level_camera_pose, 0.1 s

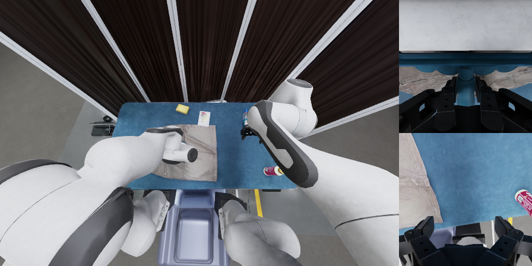R 284 586 178, -5 97 -25, 98 0 -21, 85. L -205 817 187, -55 78 29, -44 2 -90, 25. Camera 874, 1 94 35, 100 -1 0
R571647294495597475598500479085 L449704297445578529456502410025

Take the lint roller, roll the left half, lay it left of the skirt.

L441708301446580527456501410000
